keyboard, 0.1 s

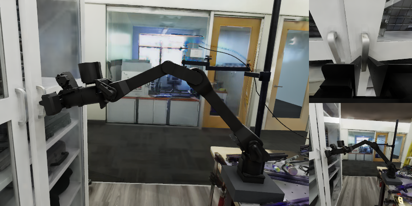R -355 157 632, -97 21 7, 7 0 100, 10. Camera 353, 1 21 98, 100 -5 0

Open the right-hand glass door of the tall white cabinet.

> d14 f1 w2 x10
